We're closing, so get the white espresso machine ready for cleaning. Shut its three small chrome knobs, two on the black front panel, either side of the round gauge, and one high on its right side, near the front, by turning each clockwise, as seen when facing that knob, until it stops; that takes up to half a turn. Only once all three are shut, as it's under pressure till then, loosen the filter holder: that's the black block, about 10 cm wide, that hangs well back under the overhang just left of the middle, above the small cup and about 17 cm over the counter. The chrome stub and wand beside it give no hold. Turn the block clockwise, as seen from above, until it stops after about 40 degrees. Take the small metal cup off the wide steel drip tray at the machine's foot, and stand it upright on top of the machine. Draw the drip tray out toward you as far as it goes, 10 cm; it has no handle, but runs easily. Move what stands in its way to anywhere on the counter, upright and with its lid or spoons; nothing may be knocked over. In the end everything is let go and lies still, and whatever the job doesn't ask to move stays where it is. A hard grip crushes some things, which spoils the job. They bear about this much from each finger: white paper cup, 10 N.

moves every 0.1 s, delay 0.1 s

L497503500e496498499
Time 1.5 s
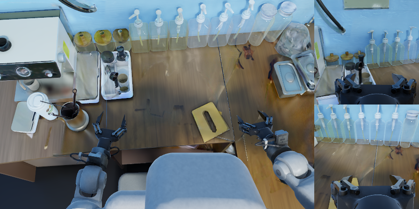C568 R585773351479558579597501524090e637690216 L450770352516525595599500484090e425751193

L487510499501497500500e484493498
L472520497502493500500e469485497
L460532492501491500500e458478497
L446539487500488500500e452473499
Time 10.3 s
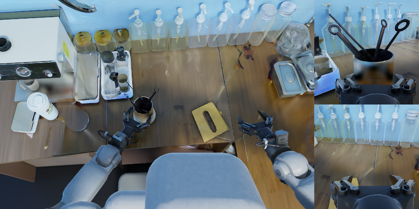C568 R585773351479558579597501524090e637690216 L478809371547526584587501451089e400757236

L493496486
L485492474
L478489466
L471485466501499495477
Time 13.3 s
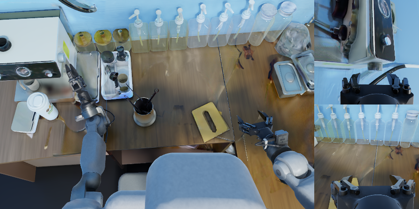C568 R585773351479558579597501524090e637690216 L398761404460450577504415447066e432768262

hold
hold
L496496505
L493492509
L490488513
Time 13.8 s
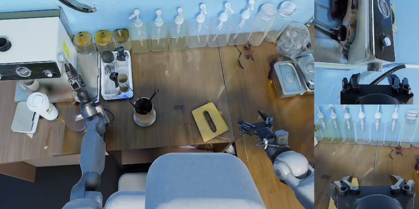C568 R585773351479558579597501524090e637690216 L397759405460450577504415447066e431768263

L489488515
L489488514500500499500
L490489513e487494511
L495494507500500499491e489495507
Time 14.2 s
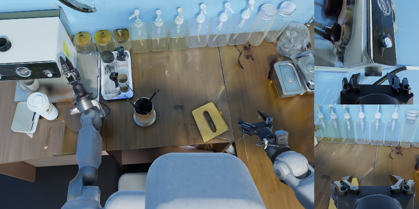C568 R585773351479558579597501524090e637690216 L392755411459451577503415447066e429766267

L501498503500500500491
L503502501500500500494
L502501500
hold
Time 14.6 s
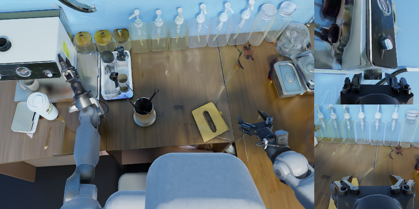C568 R585773351479558579597501524090e637690216 L392754411459451577503415447058e426766268

hold
hold
L501501500500500500478
L501501500500500500478
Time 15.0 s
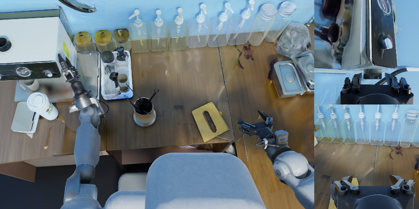C568 R585773351479558579597501524090e637690216 L392754411460451577503415447055e427766268

L500501500500500500485
L500498500501500500495
L500498500501500500495
L500499500500500500495
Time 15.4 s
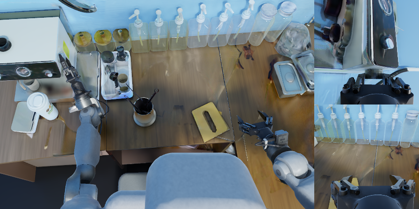C568 R585773351479558579597501524090e637690216 L392754412459451577503415448042e426766268

L500499500500500500505
hold
L500496499496500500500
L501493497491500499500
L501492498485500499500
L501492498482500499500
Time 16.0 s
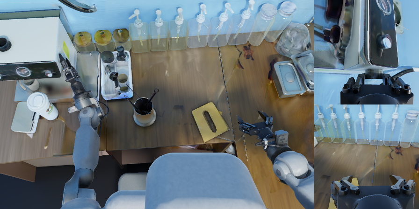C568 R585773351479558579597501524090e637690216 L392755412458464583502408461042e423766262

L501491498481501499500
L501491499481501499500
L501491499481500500500
L501491500481500500500
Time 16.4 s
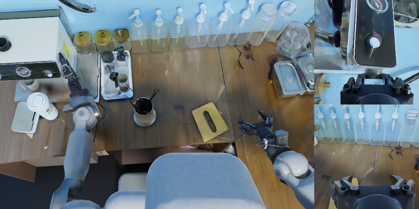C568 R585773351479558579597501524090e637690216 L392756412458489590500401488042e414764256

L501491500481500500500
L500491501481500500500e486491510
L500490501481500500500e492493516
L499490502481500498500
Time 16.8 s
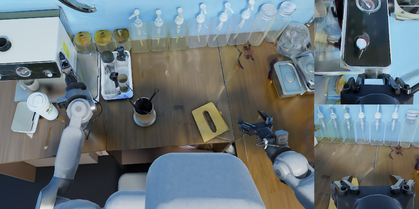C568 R585773351479558579597501524090e637690216 L392758412458518589499402520042e404759258

L499490502481501498500
L499490503481501499500
L498491503481500500500e495485534
L498492502481500500500e499485536
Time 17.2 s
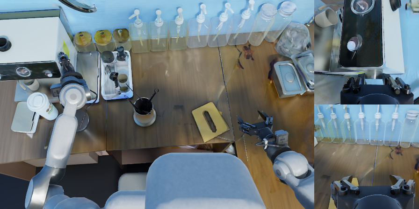C568 R585773351479558579597501524090e637690216 L392759411459546579497413549042e399752268

L498494501486500499500
L498496499490500499500
L498496500496500500531
L498495501500500500531
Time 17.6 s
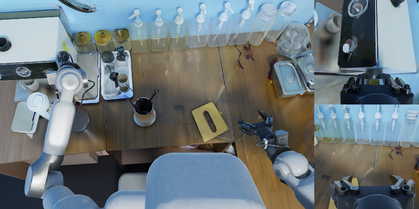C568 R585773351479558579597501524090e637690216 L392759411460561568496424565045e399748278

L498498500500500500522
L498501498499500500506
L497501498
L497502498
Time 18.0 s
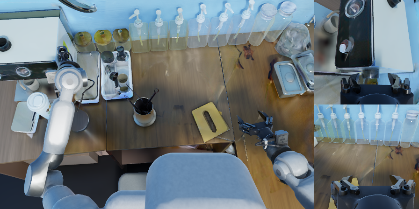C568 R585773351479558579597501524090e637690216 L393757412460561569497424565071e399748278

L498502498
L499502499
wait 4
L501505497505499500500
L502510494510499501500
L503511494516500502500
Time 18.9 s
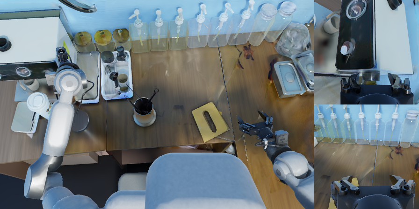C568 R585773351479558579597501524090e637690216 L391759410459556572497420560071e399750273

L504506498522500502500
L503504499523500501500
L503505500522500501500e534527469
L500503500522499501500e539526475
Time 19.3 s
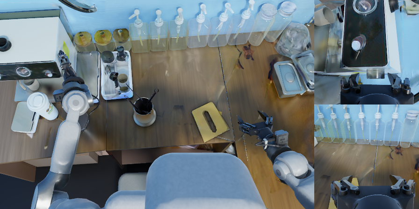C568 R585773351479558579597501524090e637690216 L392758411458530586499406533071e405758261

L500507500522500500500
L498505500522500501500
L498506500522499501500
L500506501522499501500
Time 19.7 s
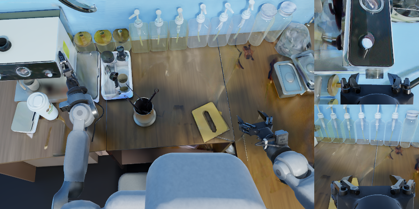C568 R585773351479558579597501524090e637690216 L393757412459498591501400498071e418766254

L499506502522500501500
L498504502522500501500
L497505502522499500500
L499504502522500500500
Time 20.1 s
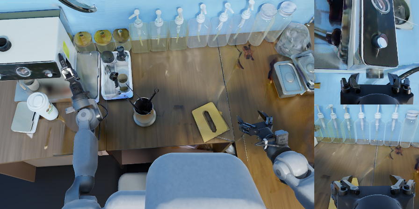C568 R585773351479558579597501524090e637690216 L393756411460466585503407464071e427768260

L499503502522500501500e506488547
L498502500516500501500e500487539
L502501500511500502500
L500498499506500501490
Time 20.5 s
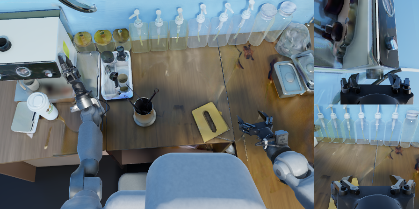C568 R585773351479558579597501524090e637690216 L392754410461441570504423437071e431764275

L502501502501500499490
L503501501500500500493
L503500501
L502499501
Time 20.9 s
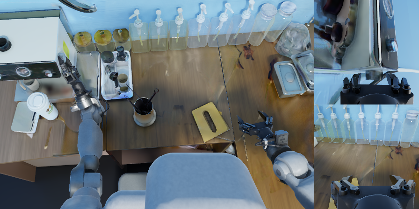C568 R585773351479558579597501524090e637690216 L392755411460440570504423437062e431763278

L503498501
L503499500
L502499500500500500473
L501500500500500500473
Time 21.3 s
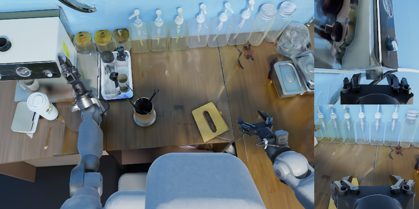C568 R585773351479558579597501524090e637690216 L392755411460440570504423436058e431763278

L501501500500500500482
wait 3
L500501500500500500507
hold
hold
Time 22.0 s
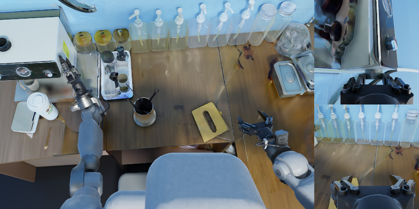C568 R585773351479558579597501524090e637690216 L392754411460440569504423436039e431763278

L501498498495500499500
L501496497491500499500
L501494497486501499500
L500493498482500499500e476506458
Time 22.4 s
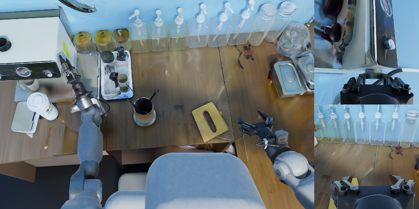C568 R585773351479558579597501524090e637690216 L393755411459448575503417444038e430765271

L500492498481500498500e472501463
L501493499481501498500
L501493500481500499500
L501492500481500499500
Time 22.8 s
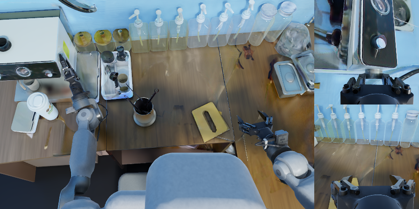C568 R585773351479558579597501524090e637690216 L392756411458474587501404472038e420766257

L501492501482501499500
L500492501482501499500
L500493501481501499500e484492504
L500493502481500499500e488493510
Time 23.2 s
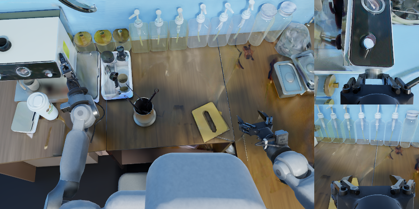C568 R585773351479558579597501524090e637690216 L392757411458502591500400502038e410762255

L500493502481500499500
L500493502481501499500
L500493503481501499500e487487525
L499493503481501499500e493488530
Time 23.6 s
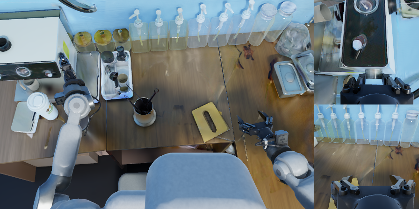C568 R585773351479558579597501524090e637690216 L392758411458530586498405532038e404757261

L499494502482500498500
L499495501481500499500
L498497500485501500500
L498500498489501500500
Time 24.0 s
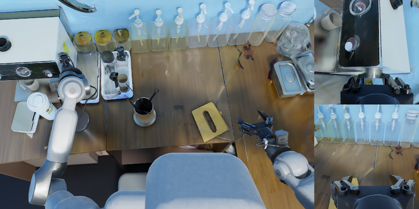C568 R585773351479558579597501524090e637690216 L393759411460556573497420560041e401752273

L498499499495500500529
L498498499499500500529
L498499500500500500521
L498498500500500500505
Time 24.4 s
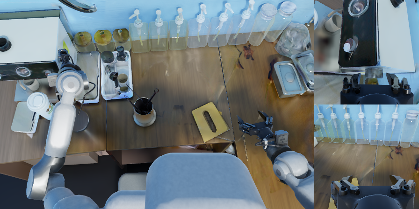C568 R585773351479558579597501524090e637690216 L393759411460559570497423563066e400750276

L497497500
L498497500
L498497500
L499498500
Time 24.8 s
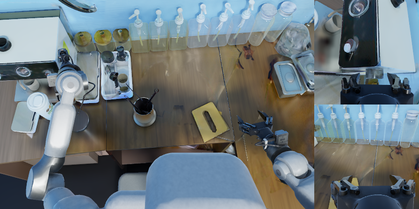C568 R585773351479558579597501524090e637690216 L393759411460559570497423563069e400750276

L499498500
hold
hold
hold
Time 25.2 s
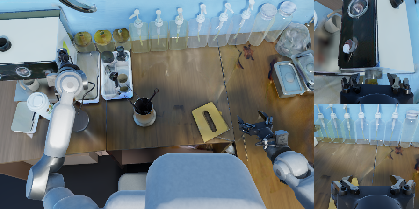C568 R585773351479558579597501524090e637690216 L392759411460559570497423563069e399749276

hold
L509497495
L518495490
L519494475502505506477
L516496462504510511477
L500498455506516518484
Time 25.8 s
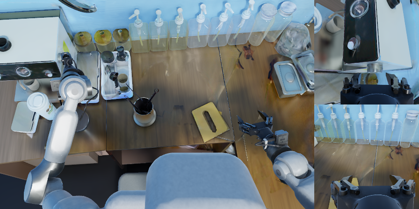C568 R585773351479558579597501524090e637690216 L397756404460556573503421562056e396749269

L488498455508521523500
L477504462506521524500
L474509470504521524500
L470509478503519524500
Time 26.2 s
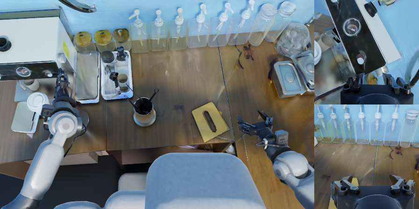C568 R585773351479558579597501524090e637690216 L391755388472532591550424542046e379737238

L469511481503517523500
L477509487502513517500
L484508490500509512500
L492502496500504507500
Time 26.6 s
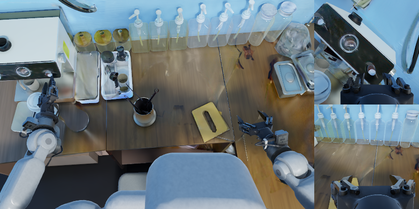C568 R585773351479558579597501524090e637690216 L383757383484522596573438527046e372723226

L495503498
L500502499
L500502499
L500502499
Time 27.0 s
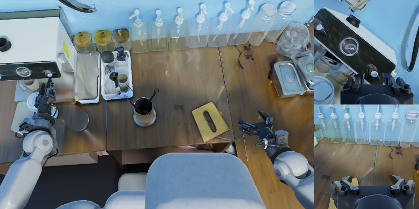C568 R585773351479558579597501524090e637690216 L381757382484522596576441526046e371721225

hold
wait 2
L500503510500501499500
L499506519500502499500
L496505524499502499500
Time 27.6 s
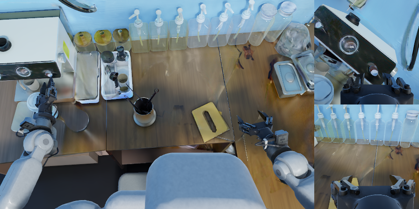C568 R585773351479558579597501524090e637690216 L381758385486522596576440525046e371722227

L495506524499502499500
L496502515500501500491
L497501505500500500491
L500501500500500500494
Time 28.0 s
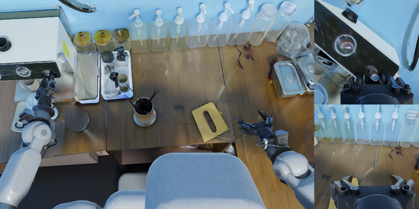C568 R585773351479558579597501524090e637690216 L380760392488523597577440524041e371724233

hold
hold
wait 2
L500500500500500500476
L500500500500500500476
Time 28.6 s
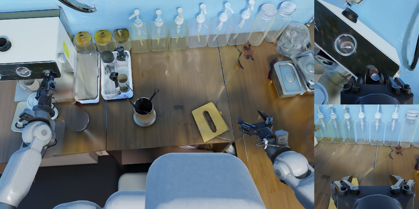C568 R585773351479558579597501524090e637690216 L380760392488523597577440524031e371724233

L500500500500500500484
L500500500500500500492
L500500500500500500492
L500500500500500500492
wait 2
L499500500499503507490
L498500500497505514490
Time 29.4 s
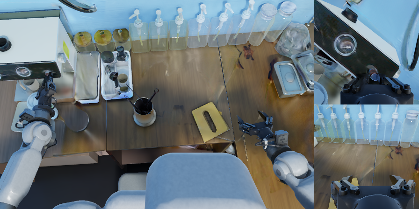C568 R585773351479558579597501524090e637690216 L380760392488523597578442523023e371723234

L498500500496509523490
L498500500496511531490
L498501500496511534490
L498501500497510533490
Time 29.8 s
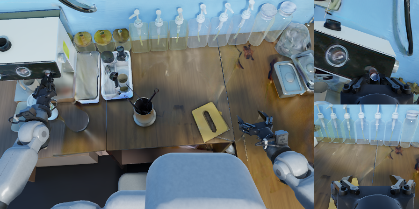C568 R585773351479558579597501524090e637690216 L380760392494523597598481511022e366713237

L498501500498510533490
L498501500498511533490
L498501500499511533490
L497501500501511533504
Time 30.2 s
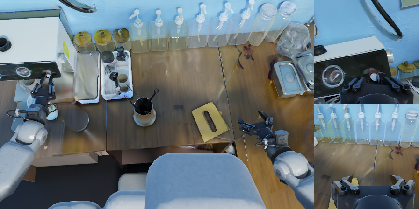C568 R585773351479558579597501524090e637690216 L380760392498522598595530495021e363705240

L498500500501509526500
L499500500501507519500
L499500500500504510525
L499500500500501503524
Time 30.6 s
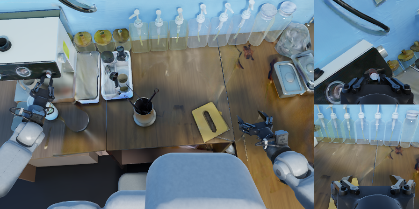C568 R585773351479558579597501524090e637690216 L380760392503520598583555487025e363702241

L499499500500500501518
L499499500500500500505
hold
hold
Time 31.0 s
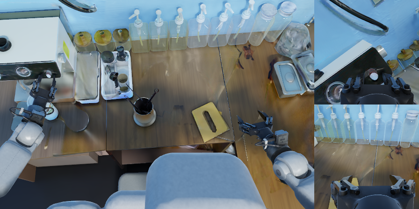C568 R585773351479558579597501524090e637690216 L380760392503520598582556486045e362700242

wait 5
L501497488
L503494476
L500498476502496491500
L495505479504491481500
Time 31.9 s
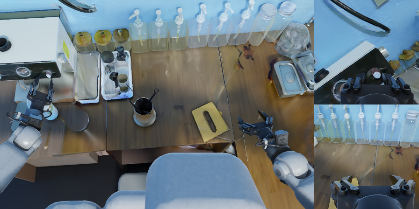C568 R585773351479558579597501524090e637690216 L379756386501517599585551491045e361691243

L485513487505487474500
L480512498507486471500
L476510503508485470500
L474506504508485470500
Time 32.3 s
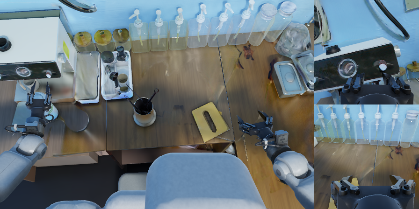C568 R585773351479558579597501524090e637690216 L371762383486512598598512513045e362697241

L474503504509485470500
L474503504509485470500e513544485
L474502503509485470500e515543484
L472500500509484469500
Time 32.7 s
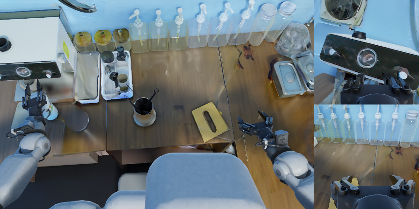C568 R585773351479558579597501524090e637690216 L360764384469511595588466533045e366712236

L473497499509485469500
L473493500510486469500
L472490499510486470500e517531490
L472489497509486470500e518531491
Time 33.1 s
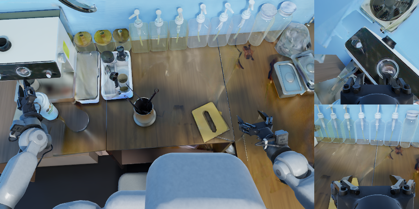C568 R585773351479558579597501524090e637690216 L350763384457517589560432542045e371722232

L471486496510486469500
L471483497511487469500
L472485496510487470500
L472486495509487471500
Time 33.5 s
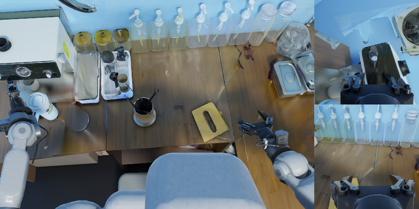C568 R585773351479558579597501524090e637690216 L339760382451528582514409539045e377733230

L479490496508490477500
L484494496506492484500
L492499498503496492500
L497499500
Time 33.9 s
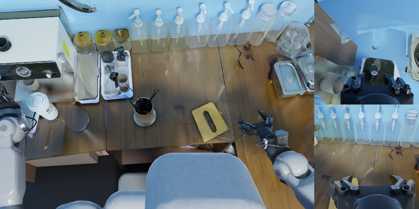C568 R585773351479558579597501524090e637690216 L331757381450536579482407531045e381739233

L499500500
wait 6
L496503508500502499500
L492506516501504499500
L488508518501504499500
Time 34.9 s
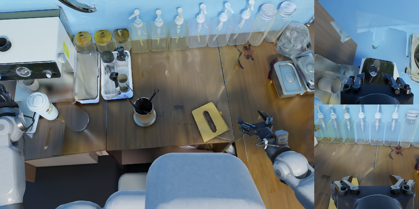C568 R585773351479558579597501524090e637690216 L330757383452536580481407530045e381740234

L487509518501504499500
L491505511500502500492
L495503502500500500492
L500500500500500500495
